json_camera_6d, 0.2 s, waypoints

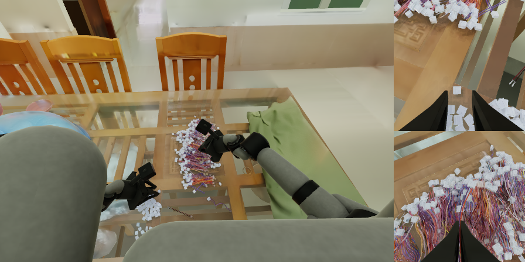R 17 70 739, -66 22 72, 44 -66 61, 2. L -146 207 671, 64 26 72, 44 64 -62, 25. Base. Camera 654, 0 -69 -73
{"right": {"position": [0.017, 0.070, 0.739], "rotation": [-0.609, -0.719, -0.334, 0.441, -0.658, 0.611], "gripper": 0.002}, "left": {"position": [-0.146, 0.207, 0.671], "rotation": [0.629, -0.719, -0.296, 0.444, 0.645, -0.623], "gripper": 0.025}, "base": [0.000, 0.000, 0.000]}

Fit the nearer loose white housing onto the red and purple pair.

{"right": {"position": [0.020, 0.060, 0.747], "rotation": [-0.557, -0.781, -0.283, 0.565, -0.606, 0.561], "gripper": 0.000}, "left": {"position": [-0.146, 0.207, 0.671], "rotation": [0.629, -0.719, -0.296, 0.444, 0.645, -0.623], "gripper": 0.025}, "base": [0.000, 0.000, 0.000]}
